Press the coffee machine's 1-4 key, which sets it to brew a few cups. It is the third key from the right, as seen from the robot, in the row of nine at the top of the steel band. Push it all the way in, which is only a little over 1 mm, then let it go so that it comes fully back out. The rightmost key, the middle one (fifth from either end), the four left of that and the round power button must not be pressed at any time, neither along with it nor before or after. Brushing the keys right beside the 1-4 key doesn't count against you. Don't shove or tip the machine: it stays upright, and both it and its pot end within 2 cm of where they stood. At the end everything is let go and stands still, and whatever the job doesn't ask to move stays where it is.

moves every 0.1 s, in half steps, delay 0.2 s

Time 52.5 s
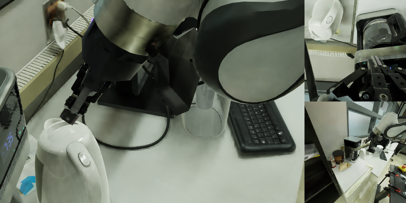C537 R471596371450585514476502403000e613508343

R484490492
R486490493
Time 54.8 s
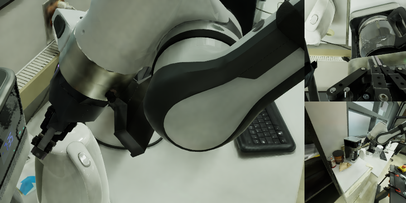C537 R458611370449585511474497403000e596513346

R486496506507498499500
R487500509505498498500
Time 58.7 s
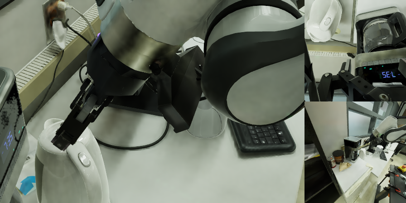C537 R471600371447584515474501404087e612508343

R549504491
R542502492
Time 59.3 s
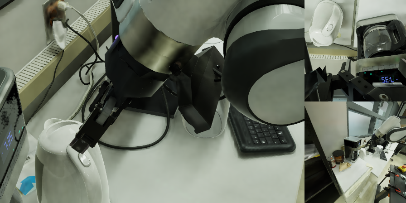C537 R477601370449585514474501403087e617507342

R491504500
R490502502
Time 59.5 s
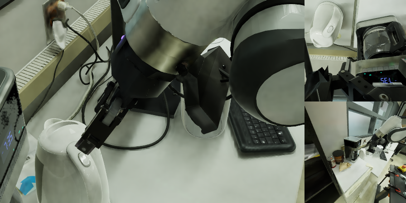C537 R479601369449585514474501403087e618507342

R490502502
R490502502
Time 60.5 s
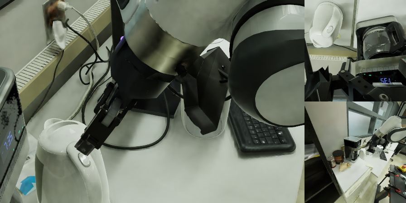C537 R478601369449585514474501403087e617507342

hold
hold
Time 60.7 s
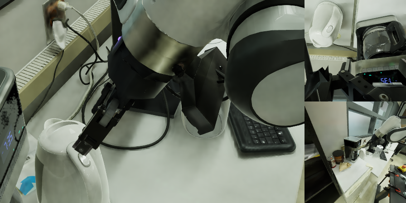C537 R478601370449585514474501403087e617507342

hold
hold
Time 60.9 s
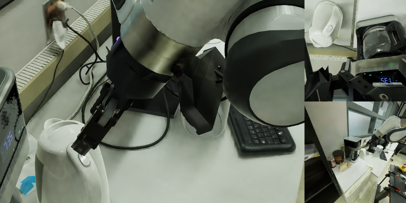C537 R477601370449585514474500403087e616507342

hold
hold
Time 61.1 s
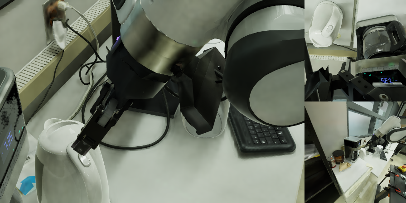C537 R477601370449585514474500403087e616507342

done
